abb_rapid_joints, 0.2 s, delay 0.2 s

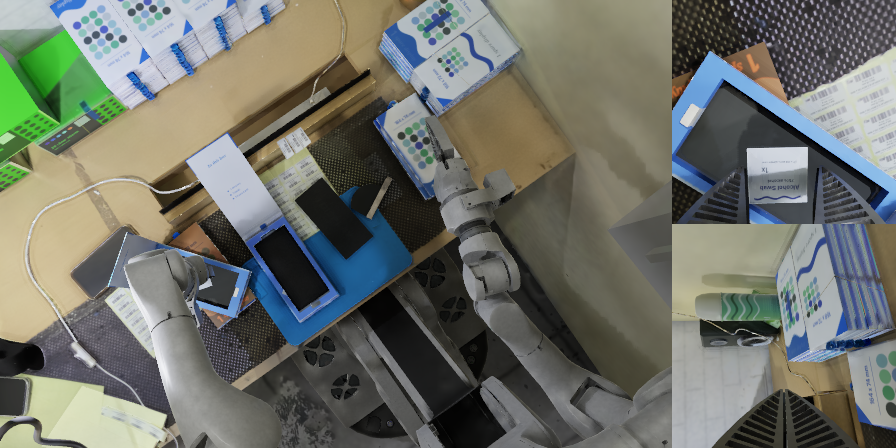R joints -102 3 -15 -128 70 28 -45, 571 -272 180, 88 -32 -35, -32 12 -94, 0. L joints -13 21 139 -42 65 -62 14, 604 295 41, 6 0 -100, 29 96 2, 58. Camera 393 86 1403, 10 -7 -99, -57 -82 0
T_ROB_R: MoveAbsJ [-102.1,3.1,-15.2,-128.3,70.2,28.1,-44.6], vmax, fine, tool0;
T_ROB_R: g_MoveTo 0.0;
T_ROB_L: MoveAbsJ [-12.8,20.9,138.7,-42.0,65.1,-62.2,14.1], vmax, fine, tool0;
T_ROB_L: g_MoveTo 57.6;

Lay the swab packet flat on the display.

T_ROB_L: MoveAbsJ [-15.9,21.7,137.0,-45.9,60.0,-64.4,7.4], vmax, fine, tool0;
T_ROB_L: g_MoveTo 84.9;
